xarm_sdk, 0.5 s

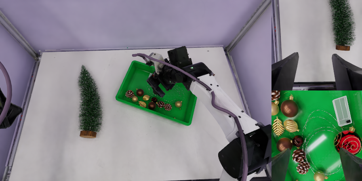R 470 -123 120, 37 43 -83, 76 -65 1, 84. L 296 349 358, 71 -1 -71, -3 -100 -1, 59. Camera 153 3 758, 41 -2 -91, -4 -100 0
right.set_servo_cartesian([469.9, -122.7, 119.9, 179.3, -34.3, 50.2])
right.set_gripper_position(815)
left.set_servo_cartesian([296.1, 348.9, 357.9, -179.5, -44.9, -1.8])
left.set_gripper_position(570)

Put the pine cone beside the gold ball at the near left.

right.set_servo_cartesian([455.0, -52.6, 120.7, 181.4, -32.6, 67.2])
right.set_gripper_position(688)
left.set_servo_cartesian([296.1, 348.9, 357.8, -179.5, -44.8, -1.8])
left.set_gripper_position(566)
